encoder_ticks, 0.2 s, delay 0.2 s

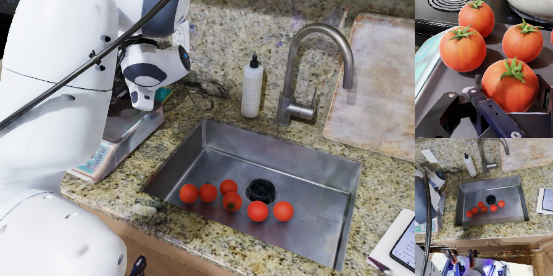R joints 1 31 29 -116 65 129 47, 458 442 265, -29 81 -51, 94 33 0, 61. Camera -92 -307 825, 66 41 -63, 53 -85 0
2054,2398,2380,732,2783,3517,2588,61

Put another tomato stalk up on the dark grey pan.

2059,2413,2377,747,2791,3515,2587,21
